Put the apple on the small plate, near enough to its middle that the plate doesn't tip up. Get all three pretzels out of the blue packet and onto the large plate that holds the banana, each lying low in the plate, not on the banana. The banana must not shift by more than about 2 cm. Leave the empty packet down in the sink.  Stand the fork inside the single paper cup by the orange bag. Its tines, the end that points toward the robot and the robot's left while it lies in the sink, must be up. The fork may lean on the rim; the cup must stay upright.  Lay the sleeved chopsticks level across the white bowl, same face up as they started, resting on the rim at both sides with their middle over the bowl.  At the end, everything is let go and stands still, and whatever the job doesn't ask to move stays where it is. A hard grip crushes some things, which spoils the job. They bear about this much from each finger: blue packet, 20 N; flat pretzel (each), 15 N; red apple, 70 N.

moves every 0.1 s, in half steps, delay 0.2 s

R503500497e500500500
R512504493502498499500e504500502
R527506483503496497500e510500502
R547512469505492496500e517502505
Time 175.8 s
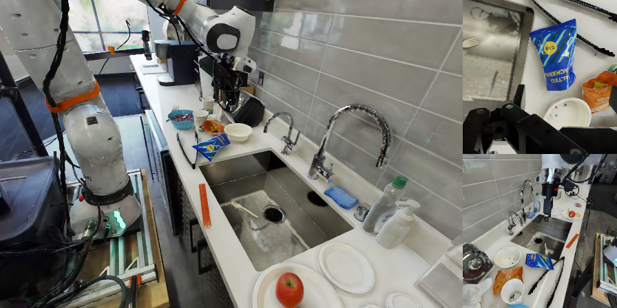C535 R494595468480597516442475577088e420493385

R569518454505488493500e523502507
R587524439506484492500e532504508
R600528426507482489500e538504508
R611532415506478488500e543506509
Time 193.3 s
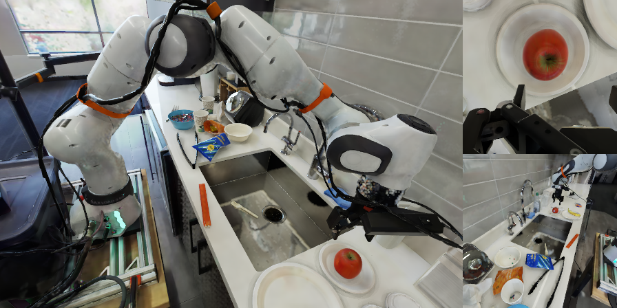C535 R586635342500600500400500502088e480526375

R428494551499500498500e444434517
R408488564e427418518
R388486575500498497500e411408518
R369486586e397402516
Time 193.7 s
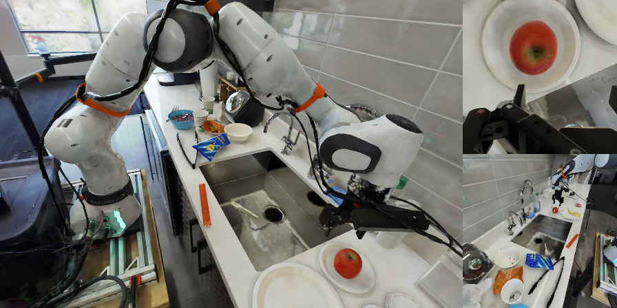C535 R581637346498600499400498503088e477522377

R353488591500496497500e385400514
R336492597502492496500e374402510
R323494600502490496500e366406506
R313496600503490495500e358410502
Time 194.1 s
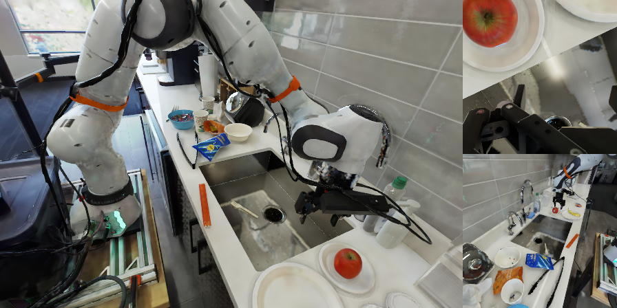C535 R566638357496600498400496501088e468512379

R304498598502488493500e351418497
R300500593502486493500e349426492
R298502587504486492500e347436486
R301504579504486492500e350446480
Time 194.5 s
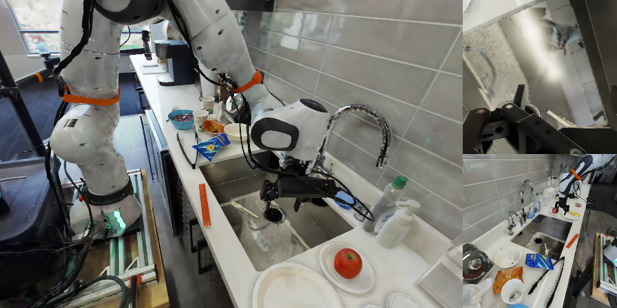C535 R542640371495600498400495496088e453502381

R311504569504486492500e353456478
R323504559505486491500e362466476
R338504552505488491500e370474474
R358504541504488489500e380480473
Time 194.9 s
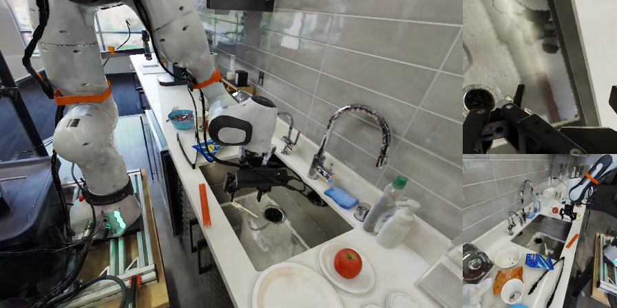C535 R515644383495600498401495488088e437496380

R382500532504490489500e395486475
R408498526505492491500e410490478
R438492519505496491500e428494481
R466488512504498492500e446496484
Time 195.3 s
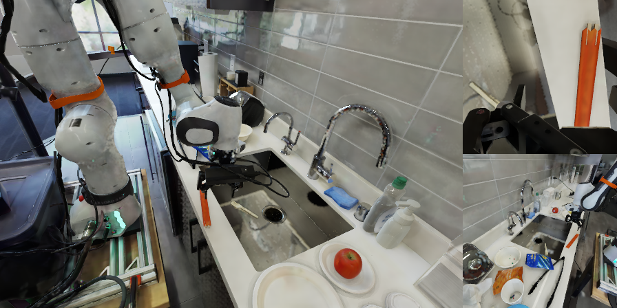C535 R495647388496600498402496482088e425493378

R486486509504498492500
R495488507504500492500
R499488506502500493500
R499490506502500493500
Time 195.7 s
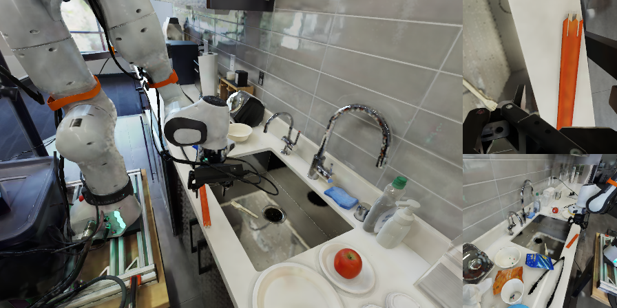C535 R489647389497600499402496481088e420492377

R499490506502500493500
R498492504502500493500
R497494503
R497496503
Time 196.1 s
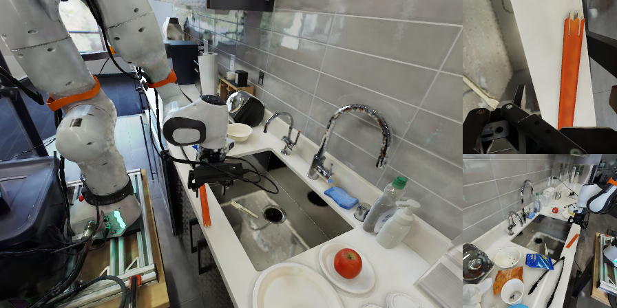C535 R489646390498600499402498481088e419492376

hold
hold
hold
hold
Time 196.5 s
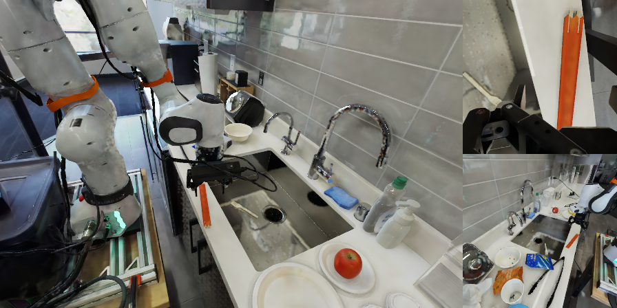C535 R489646390500600500402500481088e416492376

hold
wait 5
R492520512498500501460
R480538526498500501460
R469556538500500503460
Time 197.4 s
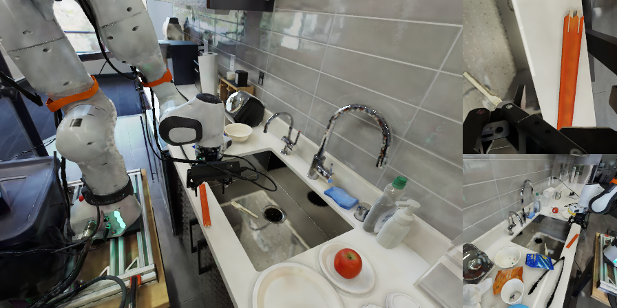C535 R489646390501600500402501481086e417492376

R464562542500500503466
R471552531500502503476
R482550520500502503486
R490546510
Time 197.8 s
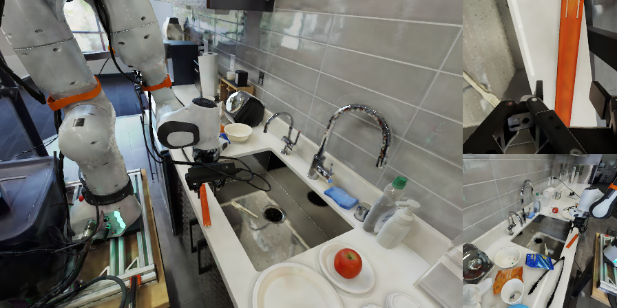C535 R485651395501600500402501480048e423493378

R495544507
R497540503
R500536500
R504530499
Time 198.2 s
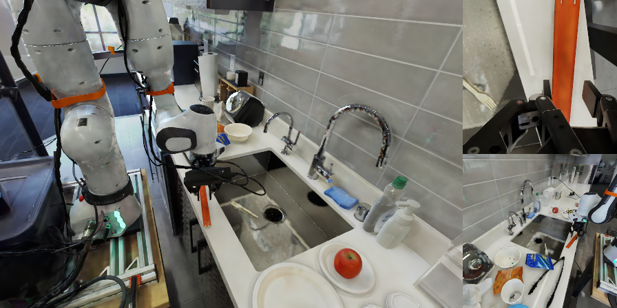C535 R483657398501600500402501482039e431494383

R507528499
R509524498
R507518497
R508514494
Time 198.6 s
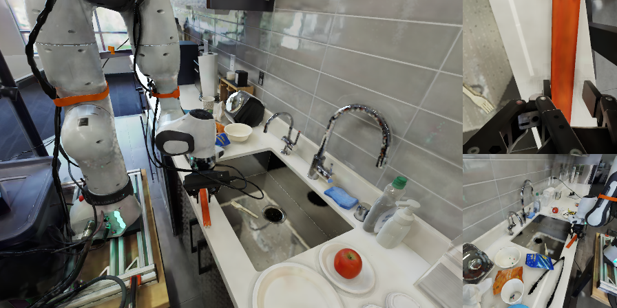C535 R482661398500600500402500482039e437496387

R508512491
R508510491
R506510492
R508510494
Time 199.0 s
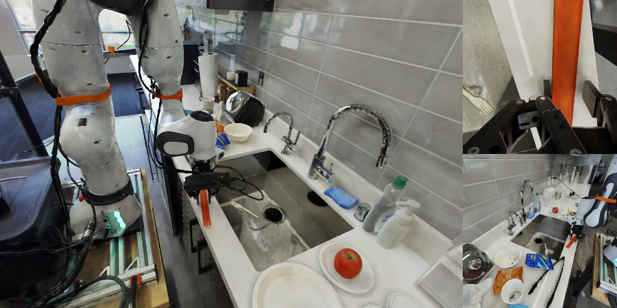C535 R482662398500600500402500482039e439497388

R506510495
R508510494
R508510494
R505508493
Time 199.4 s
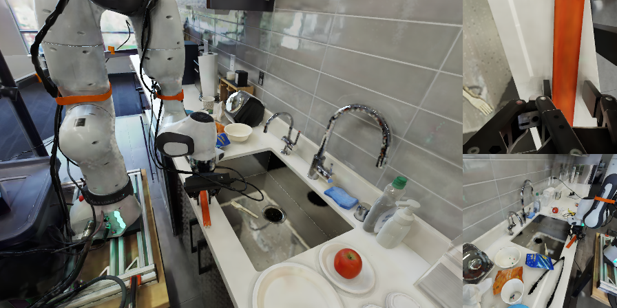C535 R483663398500600500402500482039e440497388

R505508493
R505508493
R505508493
R505508493
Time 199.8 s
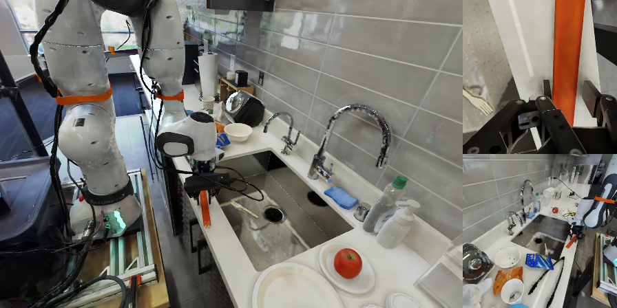C535 R483663398500600500402500482039e440497388

R505508493
R503508495
R500500500500500500500
hold
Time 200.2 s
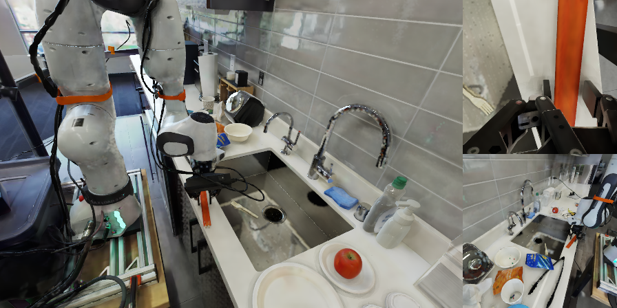C535 R483663398500600500402501481039e441497388

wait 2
R500500497
R501500494
R501500494500500500460
R501500494500500500460
R500500500500500500463
R500500500500500500474
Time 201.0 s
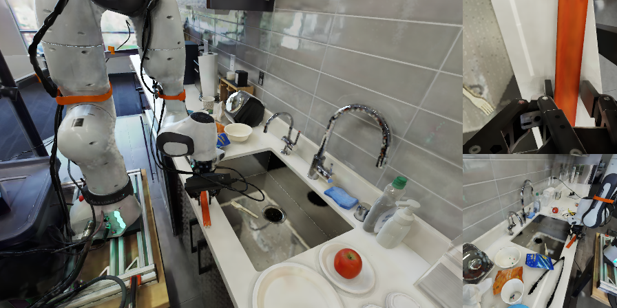C535 R483663398501600500402501481031e440497388

R500500500500500500475
R500500500500500500475
R507460502
R515420503
R525380505e328462431
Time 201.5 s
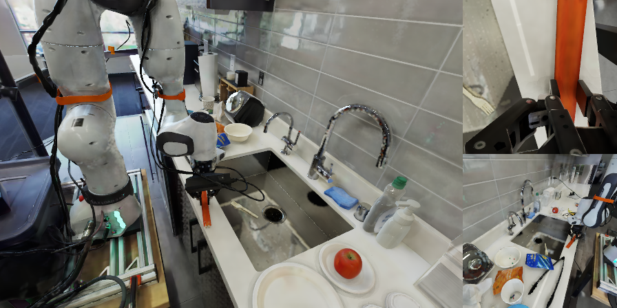C535 R483663398501600500402501481024e439497388

R530348509
R533330512
R529328513
R512374506
